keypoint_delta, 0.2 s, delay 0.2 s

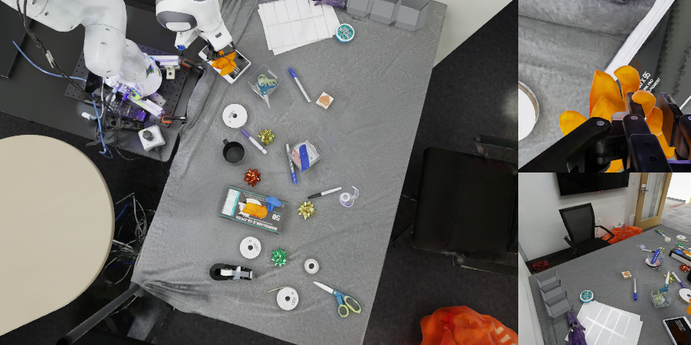R -159 1140 584, 1 100 -1, 18 1 98, 19. Camera 1312, 0 99 12, 100 0 0

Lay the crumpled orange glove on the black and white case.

R490523555500500521494499484
